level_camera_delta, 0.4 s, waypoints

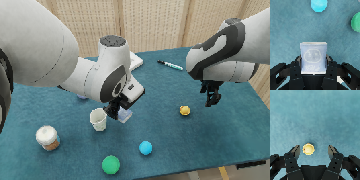R 279 634 500, -1 100 0, 6 0 -100, 61. L -55 649 441, 0 100 0, -65 0 -76, 44. Camera 771, 0 76 65, 100 0 0

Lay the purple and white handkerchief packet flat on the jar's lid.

R369514411501500500505 L341472461500500500460
